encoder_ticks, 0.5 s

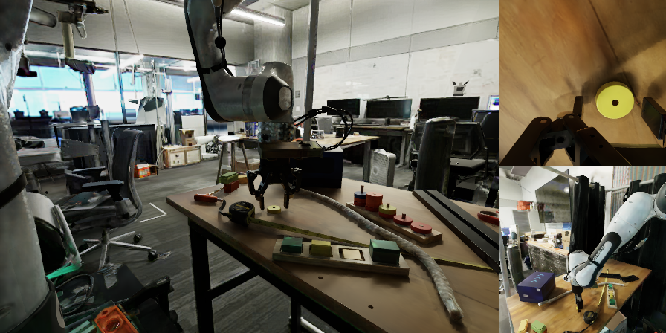R joints -1 20 17 -129 -8 147 -38, 523 151 14, 0 0 -100, -86 50 0, 56. Camera 62 -300 259, 63 75 -21, 76 -65 -2
2035,2273,2237,585,1956,3720,1612,56

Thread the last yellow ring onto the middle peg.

2035,2267,2236,575,1955,3724,1613,55
